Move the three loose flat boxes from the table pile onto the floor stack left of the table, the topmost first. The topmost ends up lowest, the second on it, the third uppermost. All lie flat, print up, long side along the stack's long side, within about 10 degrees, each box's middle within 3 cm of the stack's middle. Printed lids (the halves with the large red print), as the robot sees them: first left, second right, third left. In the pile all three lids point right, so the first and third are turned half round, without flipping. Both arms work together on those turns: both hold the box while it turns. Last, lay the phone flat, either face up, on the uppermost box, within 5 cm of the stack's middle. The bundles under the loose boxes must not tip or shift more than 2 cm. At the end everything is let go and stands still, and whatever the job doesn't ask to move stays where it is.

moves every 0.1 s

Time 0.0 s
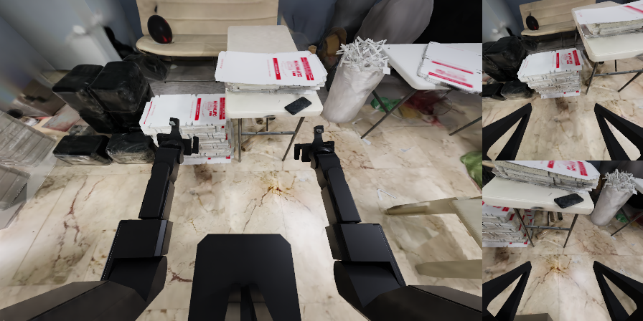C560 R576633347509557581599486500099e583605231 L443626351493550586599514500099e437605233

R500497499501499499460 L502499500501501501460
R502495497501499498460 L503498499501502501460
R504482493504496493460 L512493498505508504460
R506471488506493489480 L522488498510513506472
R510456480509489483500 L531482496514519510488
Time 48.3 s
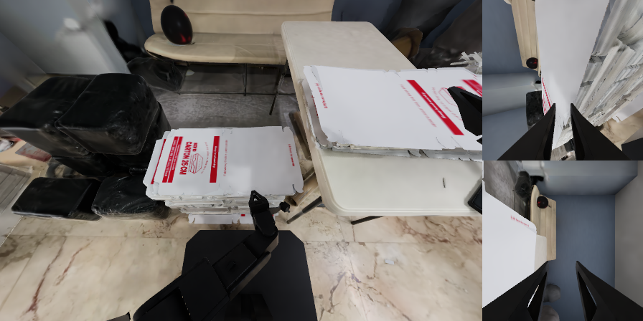C560 R589537309458500591500400500043e640485224 L513653297479541589516591462023e456612220

L500500478e492500493
L499500486
L497499493
L497499495
L497500495
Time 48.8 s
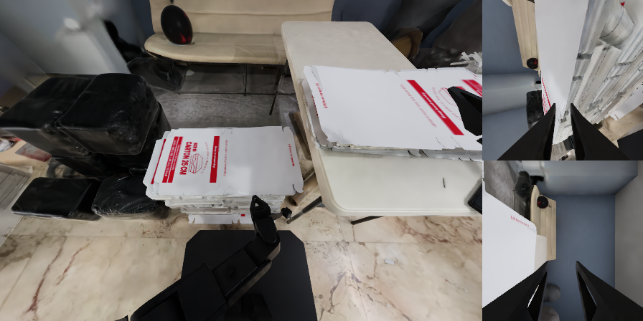C560 R589537309458500591500400500043e640485224 L513653293480541589516591462023e455612219

L497500495
L497500496
L498499499
hold
hold
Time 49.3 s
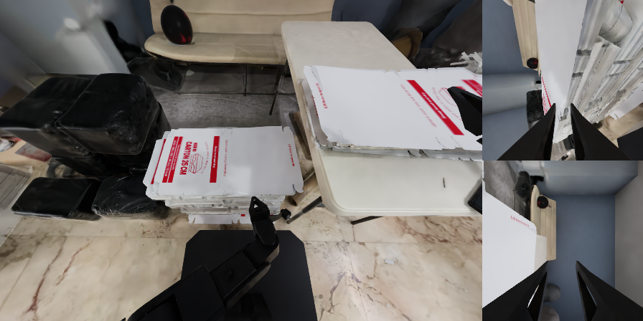C560 R589537309458500591500400500043e640485224 L513653292480540589516591462023e454612218

hold
hold
L500498500500500500513
L501495501501500500513
L503480504503502501507
L504468506505503502500
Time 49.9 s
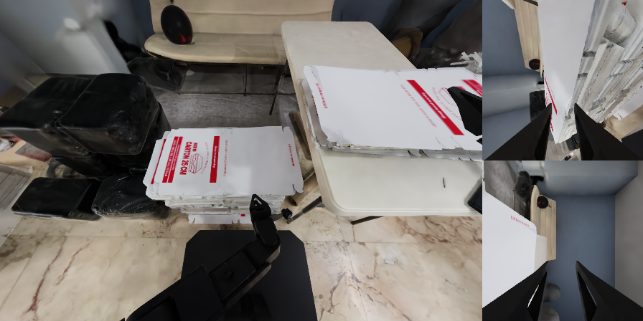C560 R589537309458500591500400500043e640485224 L513648293481538590513592464035e453612218

L506448511509504501500
L508437513510505501500
L513428515511508500500
L516424519513510500500e492500527
L523425519513515499500e493500536
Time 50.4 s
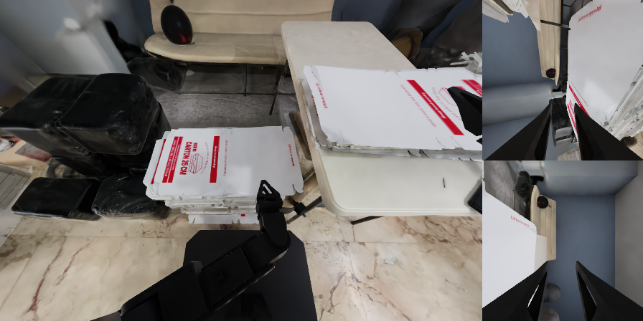C560 R589537309458500591500400500043e640485224 L519619297493523597502597477035e449611224

L530430517512520499500
L535434514510524499500
L539436513509526500500
L539439516509525499500
L540443517508524499500
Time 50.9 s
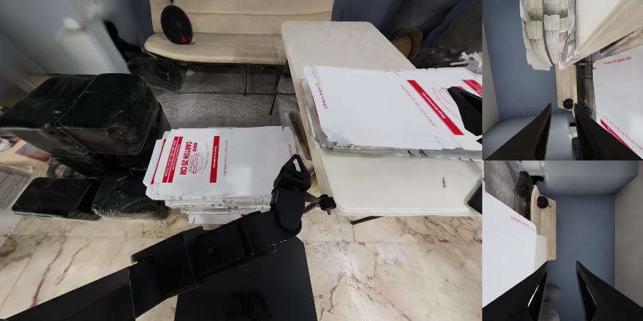C560 R589537309458500591500400500043e640485224 L538591304536510593491599492035e448608246

L537456522506518500500
L536464527505513498500
L530481529502507498500
L522496535501501500500
L517504528
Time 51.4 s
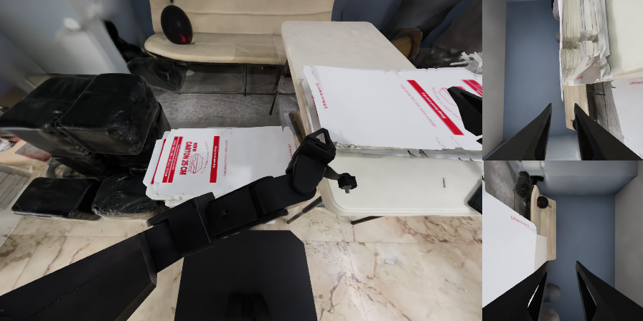C560 R589537309458500591500400500043e640485224 L552579315552504585491600500035e454602264

L513503522e510491519
L509500514e505492516
L506499510
L506501503
L506502502
